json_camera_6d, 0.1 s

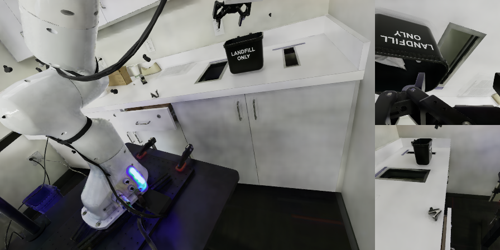R 182 -433 800, 4 48 88, -99 10 -1, 88. Camera 374, -30 -80 -51
{"arm": {"position": [0.182, -0.433, 0.800], "rotation": [0.093, 0.870, -0.484, -0.995, 0.102, -0.007], "gripper": 0.088}}

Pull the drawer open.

{"arm": {"position": [0.179, -0.432, 0.797], "rotation": [0.099, 0.865, -0.491, -0.994, 0.112, -0.004], "gripper": 0.088}}
